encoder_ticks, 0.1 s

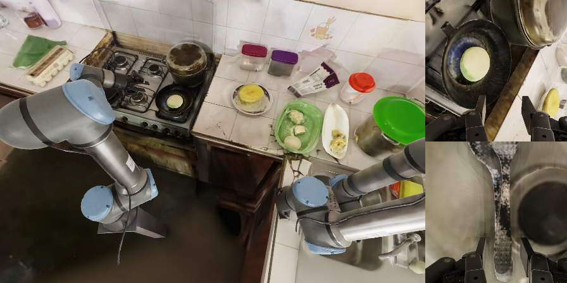R joints -173 -124 -156 10 90 156, -97 -669 19, 0 0 -100, 87 50 0, 39. L joints -66 -102 -119 -48 42 -3, 580 282 307, 32 -67 -67, 29 -60 74, 41. Camera -186 -11 1160, 46 -3 -89, -6 -100 1
76,640,271,2162,3070,3823,39,1294,892,696,1504,2527,2012,41

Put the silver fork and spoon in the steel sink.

76,672,269,2131,3070,3823,39,1294,892,696,1504,2527,2012,41
